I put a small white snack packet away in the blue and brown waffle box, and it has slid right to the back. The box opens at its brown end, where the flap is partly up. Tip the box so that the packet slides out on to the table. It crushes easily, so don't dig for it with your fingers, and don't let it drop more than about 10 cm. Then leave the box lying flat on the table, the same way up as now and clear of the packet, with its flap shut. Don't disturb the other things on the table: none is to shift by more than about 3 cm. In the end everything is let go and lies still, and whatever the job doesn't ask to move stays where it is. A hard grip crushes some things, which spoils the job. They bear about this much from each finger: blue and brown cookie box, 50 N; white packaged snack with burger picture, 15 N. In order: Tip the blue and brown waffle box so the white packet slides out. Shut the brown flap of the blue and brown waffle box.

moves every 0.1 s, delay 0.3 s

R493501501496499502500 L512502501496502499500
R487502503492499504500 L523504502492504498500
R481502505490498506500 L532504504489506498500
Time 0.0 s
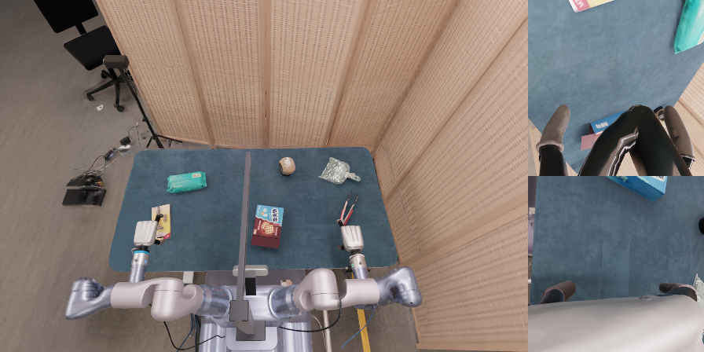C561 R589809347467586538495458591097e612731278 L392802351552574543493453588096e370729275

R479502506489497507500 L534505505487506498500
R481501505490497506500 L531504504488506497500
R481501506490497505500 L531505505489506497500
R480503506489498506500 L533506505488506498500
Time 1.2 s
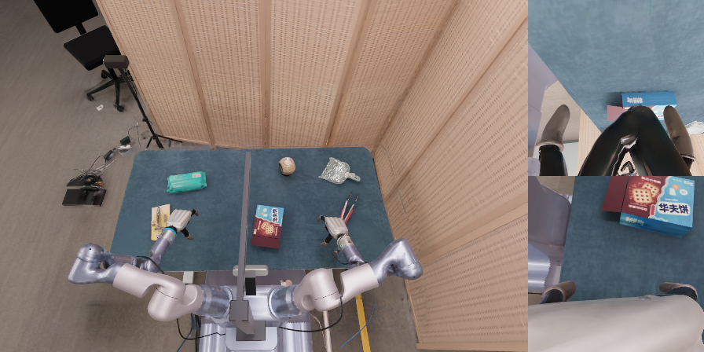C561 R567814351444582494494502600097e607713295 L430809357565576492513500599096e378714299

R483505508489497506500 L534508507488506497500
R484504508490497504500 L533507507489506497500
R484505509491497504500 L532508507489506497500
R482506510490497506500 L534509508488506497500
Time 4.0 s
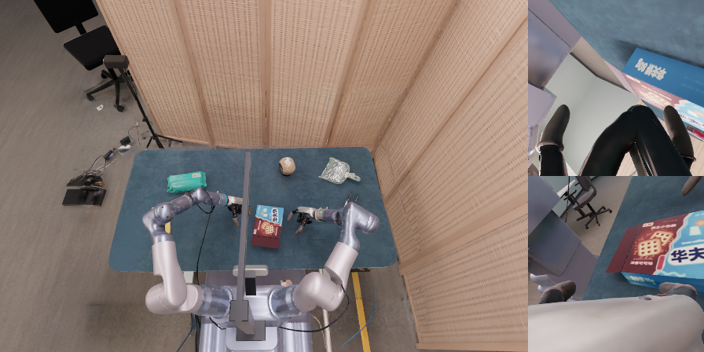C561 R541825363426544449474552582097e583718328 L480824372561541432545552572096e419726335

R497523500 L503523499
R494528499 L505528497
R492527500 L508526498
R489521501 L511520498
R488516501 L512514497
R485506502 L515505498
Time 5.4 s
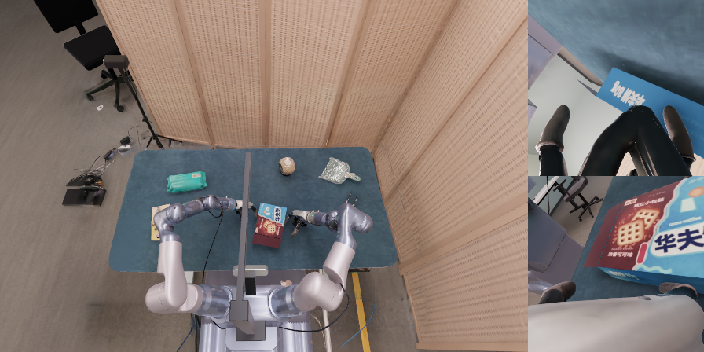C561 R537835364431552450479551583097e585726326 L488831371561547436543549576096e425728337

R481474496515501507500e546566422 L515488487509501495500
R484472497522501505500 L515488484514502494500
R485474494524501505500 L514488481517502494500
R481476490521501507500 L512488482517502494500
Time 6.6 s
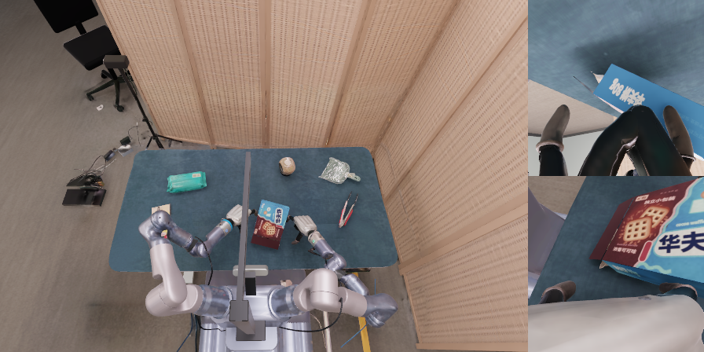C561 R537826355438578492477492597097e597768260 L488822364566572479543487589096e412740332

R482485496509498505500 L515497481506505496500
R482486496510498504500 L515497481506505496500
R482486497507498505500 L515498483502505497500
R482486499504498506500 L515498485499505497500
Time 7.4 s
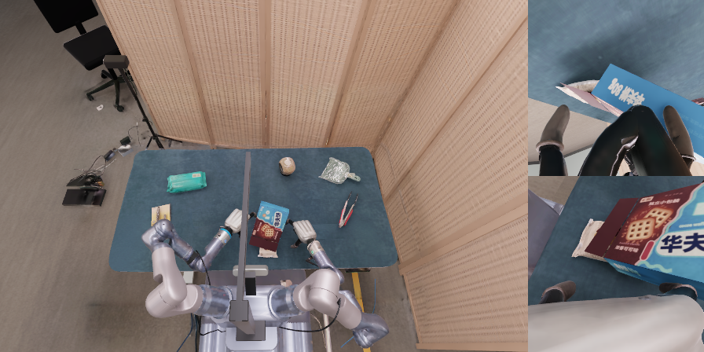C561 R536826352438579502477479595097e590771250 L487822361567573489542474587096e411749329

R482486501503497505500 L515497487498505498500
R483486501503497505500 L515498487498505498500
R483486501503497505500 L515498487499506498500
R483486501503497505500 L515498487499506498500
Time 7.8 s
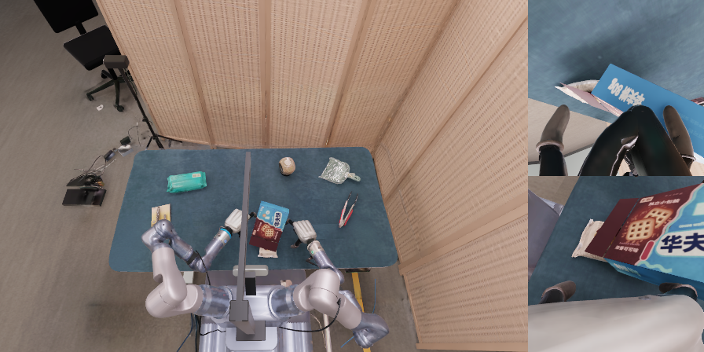C561 R536826352438579502477479595097e590771250 L487822361567573490542474587096e411749329

R483486501503497505500 L515498487498505497500
R483486501503497505500 L515498486498505497500
R483486501504497505500 L515498486498505498500
R484482506502497505500 L516494492497506498500
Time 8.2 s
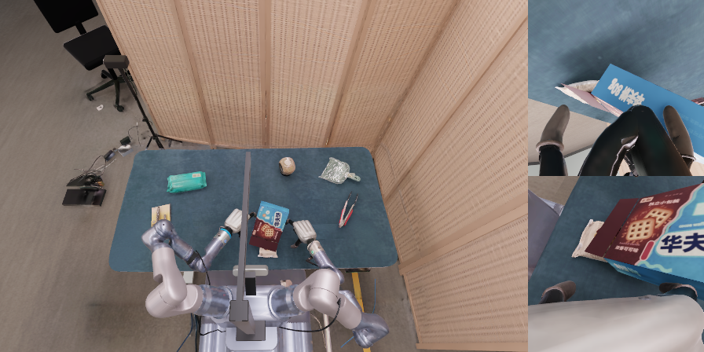C561 R536826352438579502477479595097e590771250 L487822361568573490542473587096e411749329

R485479512500497505500 L517490498495505498500
R486475522497497505500 L518487507492505499500
R487475527495497505500 L519487512490505499500
R484477527492495505500 L515489512487505500500
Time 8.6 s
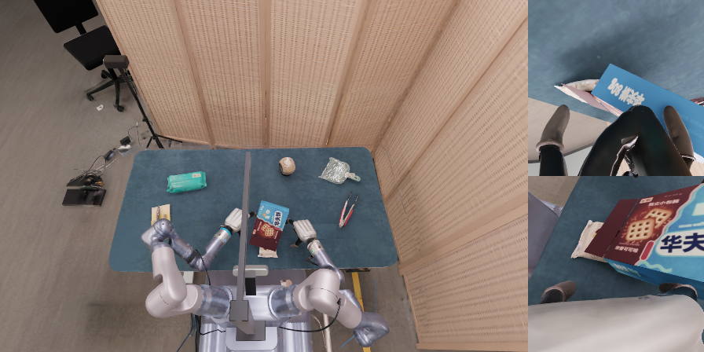C561 R536825354437578501478481596097e592771254 L488821363568573488542475587096e411745330

R479480523490494505500 L510492509485504501500
R469484517488493505500e513488556 L499494501483503501500
R461486512487492505500e505489557 L491496493482501500500
R451489507487492506500 L482500487483500500500
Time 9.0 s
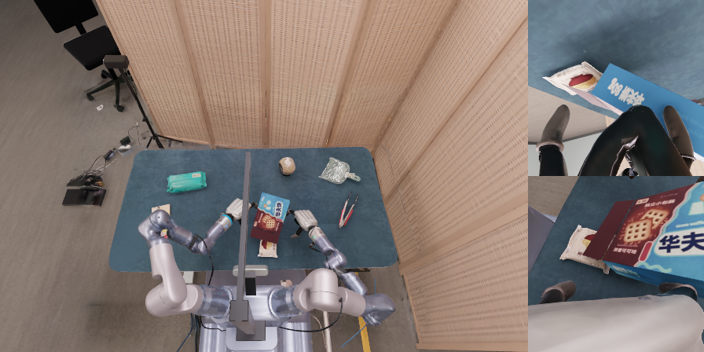C561 R536821364434575490479495598097e599767270 L488817373567570477541489590096e411732332

R449490505488491505500 L479501485484499500500
R451491501490491506500 L483502484486499500500
R451492501491492506500 L482503483487499499500
R448494500490492506500 L479505482486499498500
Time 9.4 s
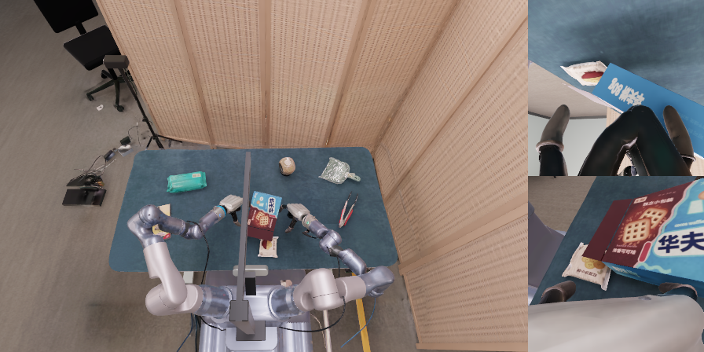C561 R526821368435570470473515595097e601762291 L477817373568565467536510593096e406721330

R447494500490492506500 L479506483486499499500
R448496501490492505500 L480507484486499499500
R447498501489492505500 L479509484486499498500
R449498500490493505500 L482509485487499497500
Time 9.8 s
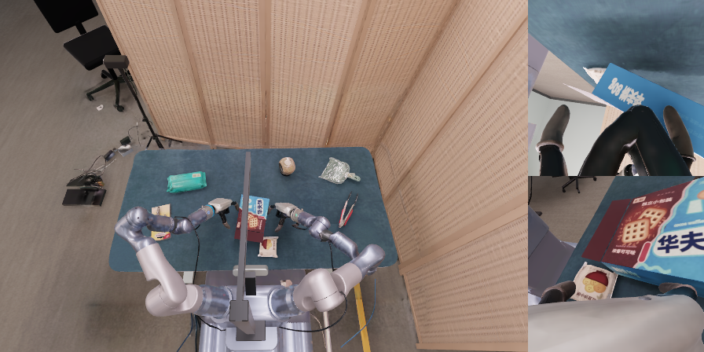C561 R512824368437562453465532588097e593758310 L462820370571558461529527592096e398717325

R450502500489495505500 L484512487487499497500
R450507500488495505500 L485516487485498497500
R459504499491496505500 L494513487488499497500
R465505499492498505500 L500514489491500496500
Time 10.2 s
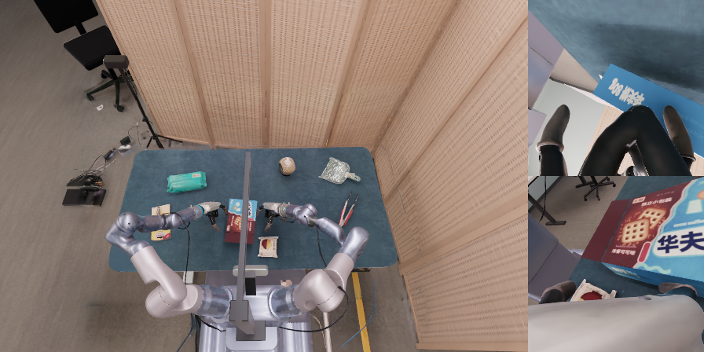C561 R499829369442554439459545579097e581757322 L450825368574551456524542588096e393720322

R468509500492498505500 L502518491491500496500
R472507499494499506500 L507516490492500496500
R477502498497501506500 L513510491496501496500
R489498499499501506500 L508506491498502496500
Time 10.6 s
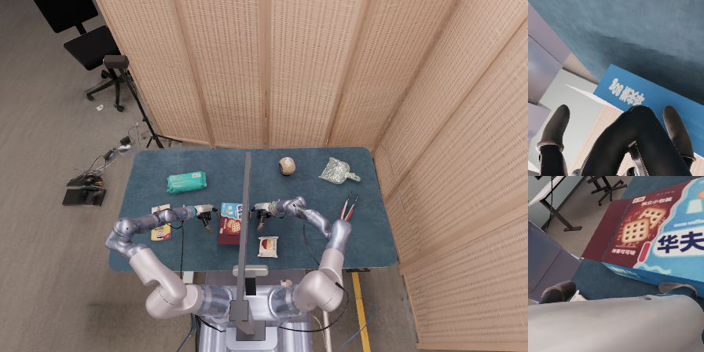C561 R493835369445549432457553573097e572758327 L443831367575546453522550584096e390725320

R496496500500500506500 L501504491498502497500
R501496500499501505500 L498503492497501497500
R501497501499501503500e505498499 L498502495
R504498501 L496500497
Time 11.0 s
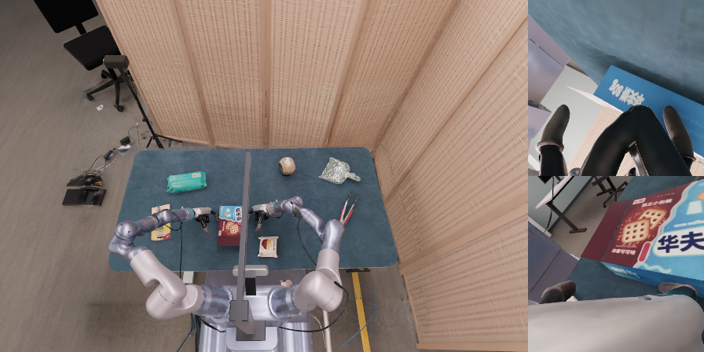C561 R492837369444545431455553572097e568761328 L442835365576543451524552582096e389731318

R508498502 L494499498
R509498503 L492499499
R509498502 L492499500
R508498501 L492499500
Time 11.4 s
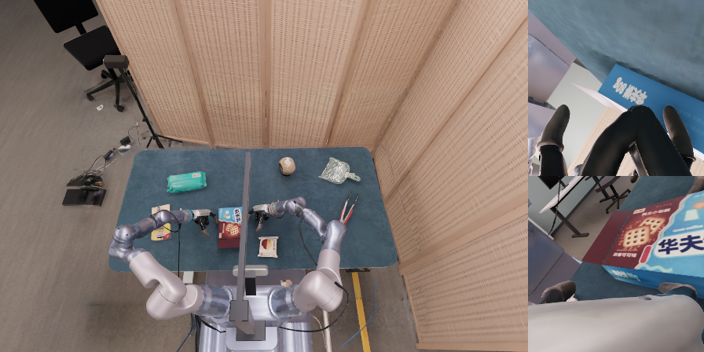C561 R493837369442543431454553571097e569761327 L441835363576541450525553581096e387733317

R508498501 L492499500
R507498501 L492499500
R505498501 L494499501
R503499500 L497499501
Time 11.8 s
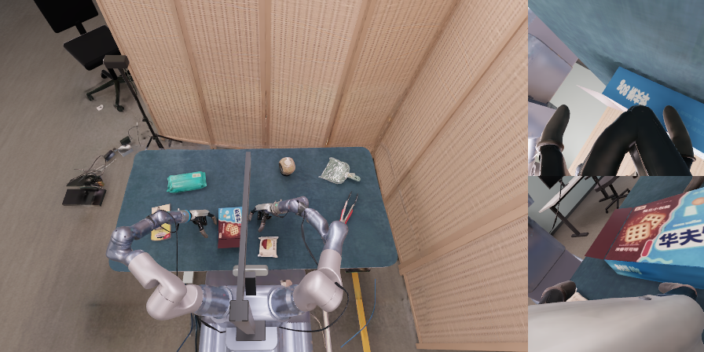C561 R496836369442544431454553572097e570760327 L439835363576541450525553581096e386734315

hold
hold
hold
hold
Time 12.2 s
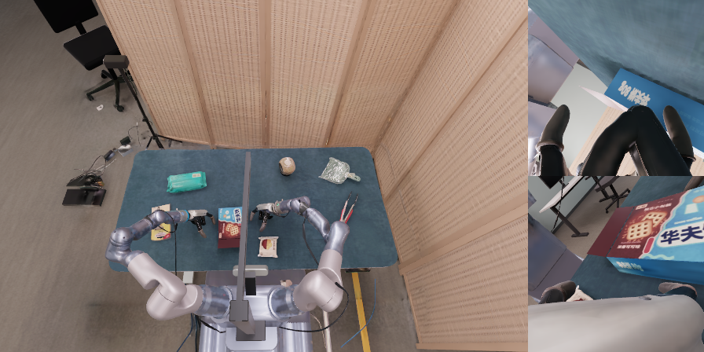C561 R497836369442543431454553572097e572760326 L437835363576541450525553581096e385732314

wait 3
R504490500 L497493495505505504500
R507481501 L494485490510510507500
R516472502 L496480483513512508500
R522468502 L498479477513512509500
R529472503 L503483471511511508500
R532477503 L507486472511511508500
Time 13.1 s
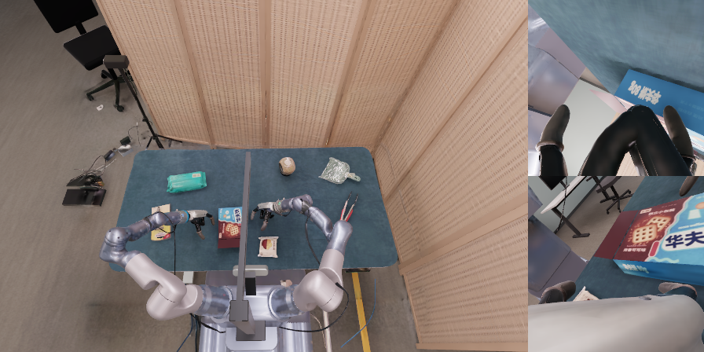C561 R500829369442543431454553571097e576757326 L436830359567552447531545584096e384725313

R527484502 L506491477508508506500
R527488502 L510496478508508505500
R530490501 L515500475510509506500
R526493502 L516500477507507505500
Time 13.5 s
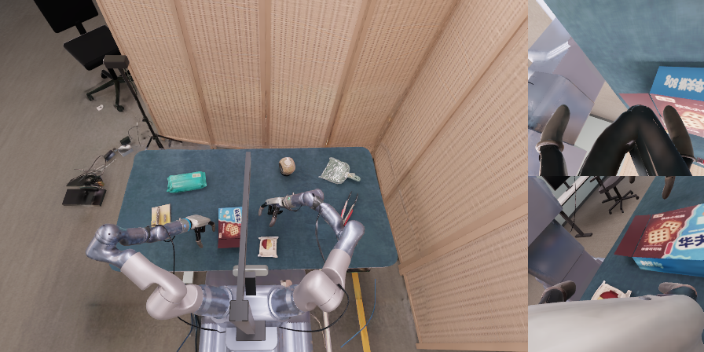C561 R511820370442543431454553572097e583752324 L439824347552566446539538584096e385713312

R527495503 L515505481508508506500
R529495502 L516511481511510507500
R527496502 L517515480511512507500
R519498502e507494496 L511517488512511508500
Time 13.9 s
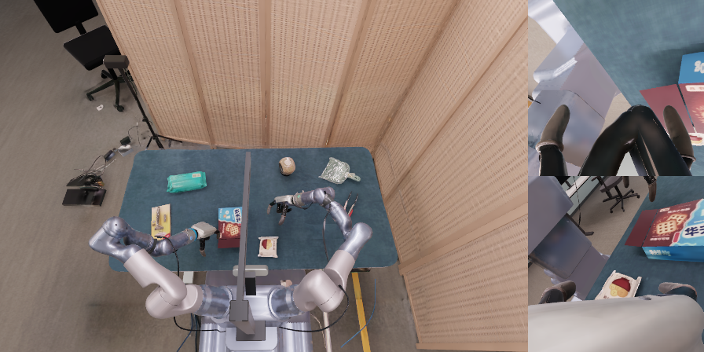C561 R520817370443543430453552571097e587749322 L444825339539577450546531583096e390714317

R508499501 L506518495512511508500
R504500502 L504518497511512507500
L499518502511512508500
L498518503512512508500
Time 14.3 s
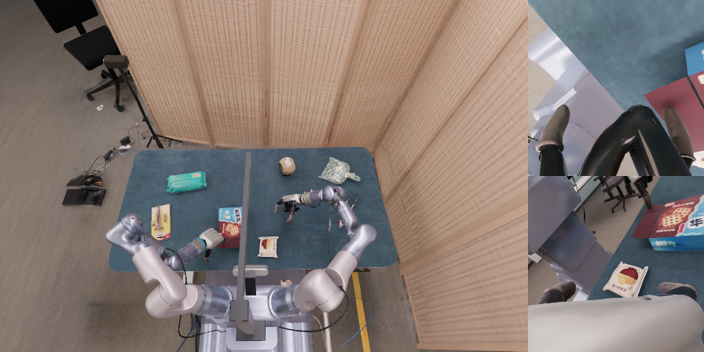C561 R528816371442543431454553571097e589748321 L449831333520589458558524578096e395726324

L498517506512512507500
L498515508511511507500
L499509506507507505500
L500507506505505504500
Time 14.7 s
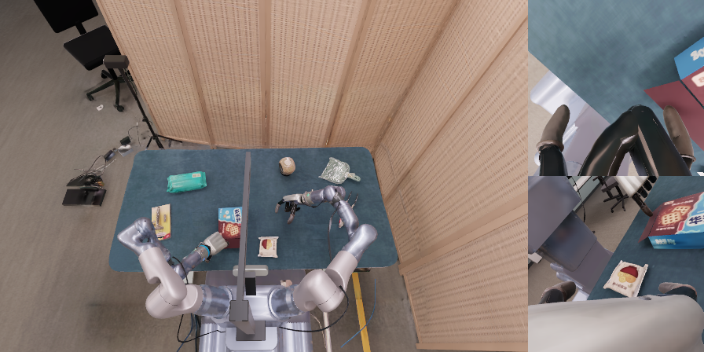C561 R528815371442543431454553571097e590748321 L448839336501596474570518569096e399739326

L499506508506506504500
L499505508506506504500
L500504506504505503500
L500503505502502501500
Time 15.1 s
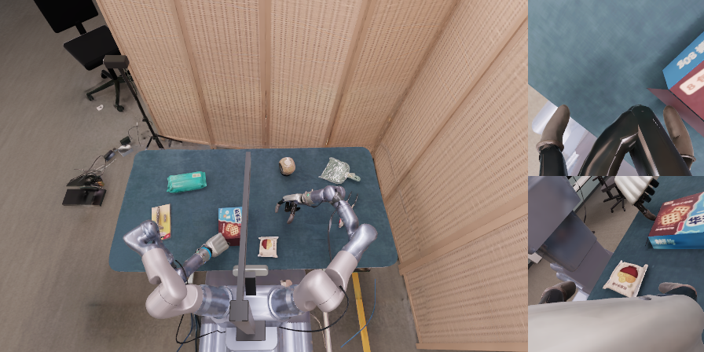C561 R528815371442543431454553572097e590747321 L447842338493598481574517565096e400743326

L500502506
L500502506
L501501506
L500500506
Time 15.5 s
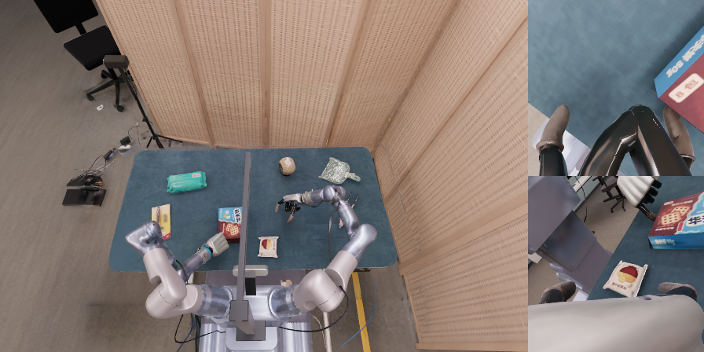C561 R528815371442543431454553572097e590747321 L447843340490598485576517563096e401744326

L500500504
L500500502
hold
hold
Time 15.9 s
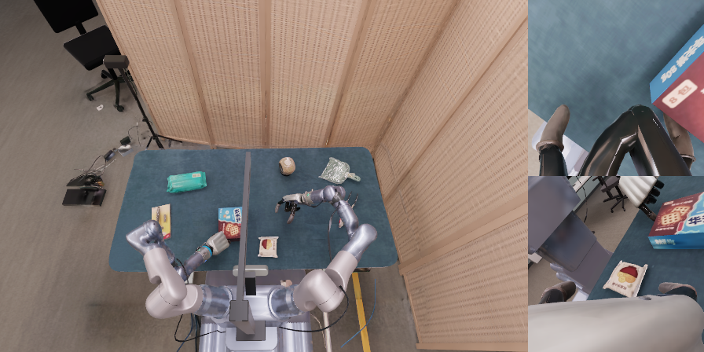C561 R528815371442543431454553572097e590747321 L447843342490598485576517563096e402743326

L497496495
L494492489
L483479487
L474468489
L465464499
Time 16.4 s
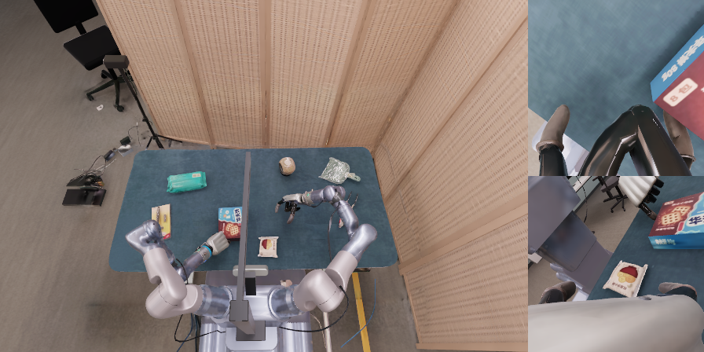C561 R528815371442543431454553572097e590747321 L446840339490598485576517562096e399739325

L461465504
L468476506
L482487505
L491494503
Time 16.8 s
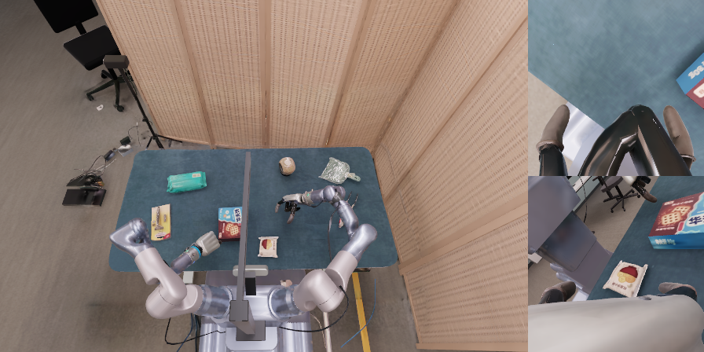C561 R528815371442543431454553572097e590747321 L432827339491598485575516564096e393727322

L491495503
L493496502
L494497502
L494497503
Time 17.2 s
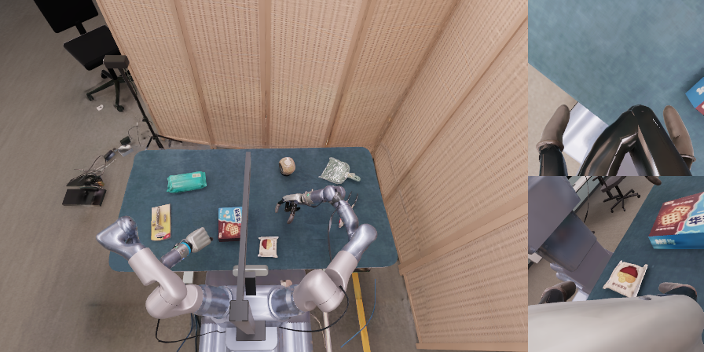C561 R528815371442543431454553572097e590747321 L428824340491598485576517563096e390719319

L494497502
L494497502
L497498501
hold
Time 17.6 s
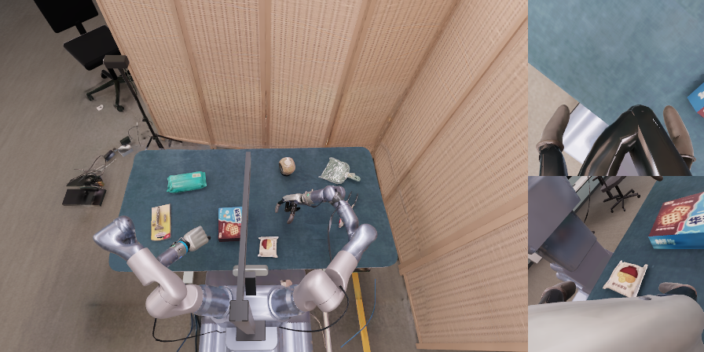C561 R528815371442543431454553572097e590747321 L426823341491598485576517563096e390716318

hold
hold
hold
hold
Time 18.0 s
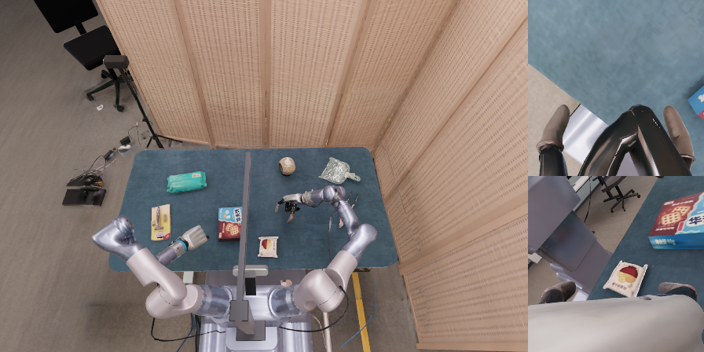C561 R528815371442543431454553572097e590747321 L425822341490598486576517563096e390715318

hold
hold
hold
hold
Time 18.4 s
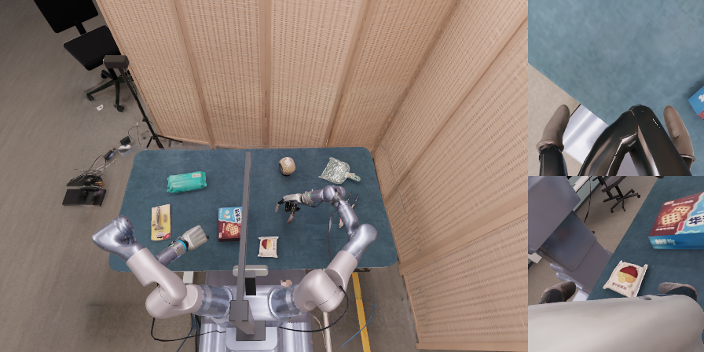C561 R528815371442543431454553572097e590747321 L425822341490598485576517563096e390715318

hold
hold
hold
hold
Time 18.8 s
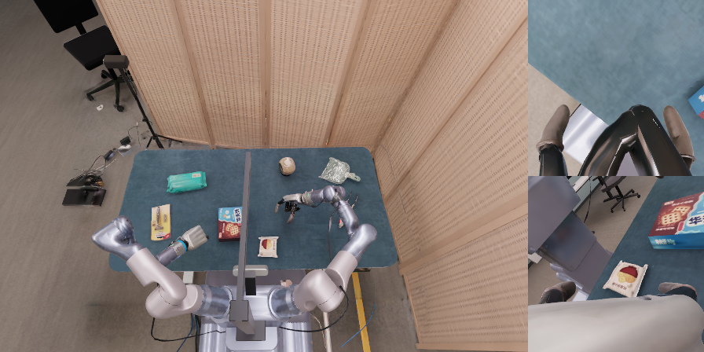C561 R528815371442543431454553572097e590747321 L425822341490598485576517563096e390715318

done
